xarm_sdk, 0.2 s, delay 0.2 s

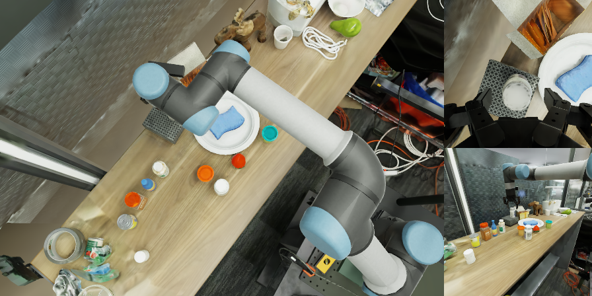R 800 136 145, 8 -13 -99, -87 -50 0, 71. Camera 474 315 1146, 13 -17 -98, -79 -62 0
arm.set_servo_cartesian([800.4, 136.2, 144.8, -179.9, -8.6, -60.0])
arm.set_gripper_position(712)

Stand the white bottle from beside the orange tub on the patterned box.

arm.set_servo_cartesian([801.6, 136.3, 170.2, -180.0, -8.5, -60.0])
arm.set_gripper_position(711)
